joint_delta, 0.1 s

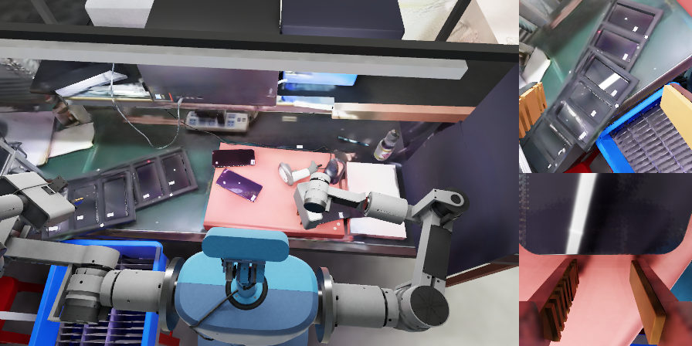R joints 6 71 -98 -88 -87 -30, 319 -160 68, -2 7 -100, -95 -31 0, 31. L joints -92 10 -112 -125 131 -7, 218 485 418, 57 -3 -82, -52 -78 -34, 68. Camera -95 -32 1151, 48 3 -88, 6 -100 0

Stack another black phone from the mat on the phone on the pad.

R500491499492486493501
